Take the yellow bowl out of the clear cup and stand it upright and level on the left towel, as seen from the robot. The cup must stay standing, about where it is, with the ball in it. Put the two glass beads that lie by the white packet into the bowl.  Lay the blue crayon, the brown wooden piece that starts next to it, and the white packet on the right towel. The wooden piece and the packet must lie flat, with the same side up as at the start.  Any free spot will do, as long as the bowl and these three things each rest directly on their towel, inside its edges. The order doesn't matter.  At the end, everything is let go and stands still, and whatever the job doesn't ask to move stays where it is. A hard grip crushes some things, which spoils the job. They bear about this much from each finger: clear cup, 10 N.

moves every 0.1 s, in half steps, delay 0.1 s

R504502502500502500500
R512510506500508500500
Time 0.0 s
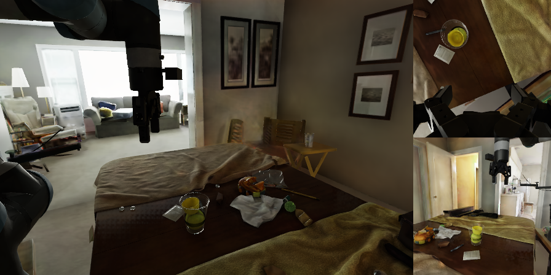C515 R465532370499600501499501400085

R525522516500516500500
R541538526498528501500
R556556538498538501500
R567574546496548501500
R575592555496558501500
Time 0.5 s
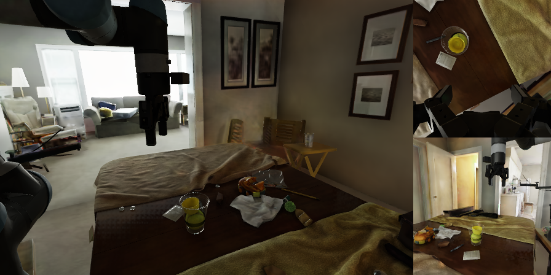C515 R470535373499600501489500401085

R580608562496566501500
R581622569496570501500
R576632572496574501500
R570640575496576501500
R562644574494576499500
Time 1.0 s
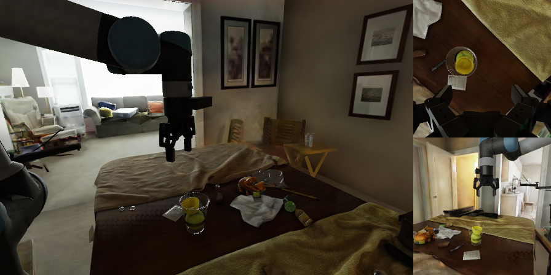C515 R482551382499600499457499410085

R552646571494572499500
R542640566496568498500
R532632559496562498500
R523618551497554500500
R514598540497544500500
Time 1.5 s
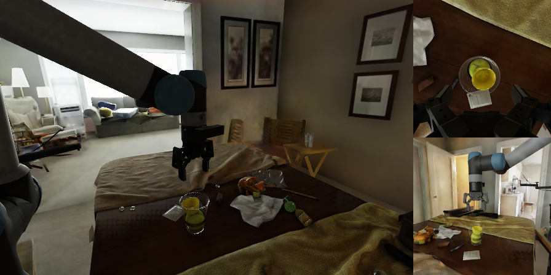C515 R490571393500600497427498432085

R507574528497532500500
R502550516498520501500
R499530508498512501500
R497518502498506501500
R496512501
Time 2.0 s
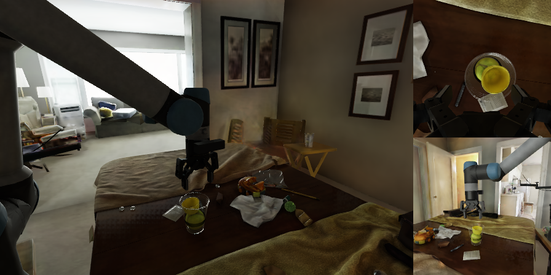C515 R492581397499600497417498445085

R496508501
R494506499
R496506498
R496504498
hold
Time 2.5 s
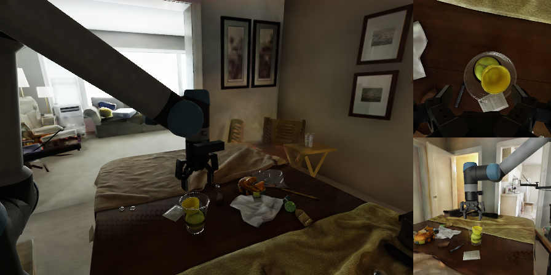C515 R492582398499600496416497445085

hold
hold
hold
hold
R500508503500500500460
R498516504500500500460
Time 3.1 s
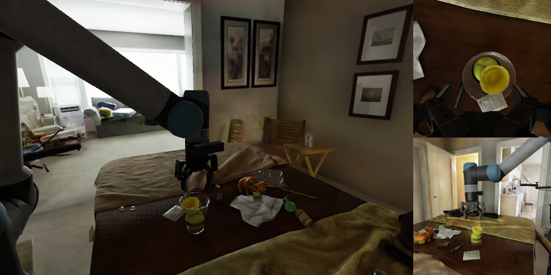C515 R491582397499600496416497445085

R498522504499500498460
R497526502
R498526501499500498460
R497526500500500500464
R499526498500500500474
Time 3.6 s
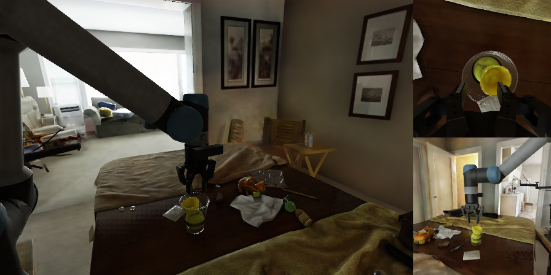C515 R491585398499600496416497445045

R499524498500500500474
R500522500500500500487
R500520500
R500518500
R500516500
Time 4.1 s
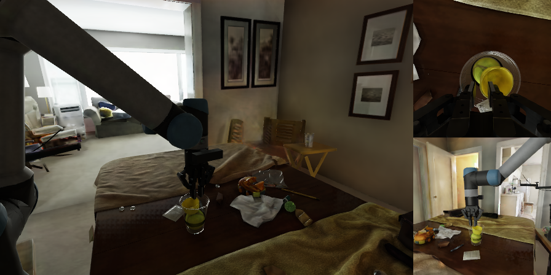C515 R491588398499600496416497445019

R500514500
R500514500
R502512499
R502510499
R502510499
